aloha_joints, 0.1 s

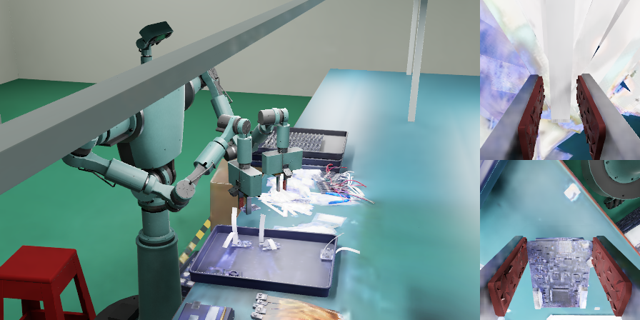R joints 152 -111 34 73 46 -119 24, 377 -74 63, 1 0 -100, -76 65 -1, 40. L joints -118 -102 132 -100 -13 128 -7, 422 214 29, 0 0 -100, -69 -72 0, 19. Camera 942 -1678 852, -32 88 -34, 94 34 0
[-2.061, -1.777, 2.297, -1.747, -0.231, 2.237, -0.116, 0.22, 2.655, -1.929, 0.595, 1.279, 0.808, -2.071, 0.420, 0.47]

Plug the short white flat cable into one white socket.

[-2.050, -1.770, 2.300, -1.753, -0.229, 2.228, -0.115, 0.22, 2.655, -1.934, 0.594, 1.278, 0.810, -2.072, 0.422, 0.00]
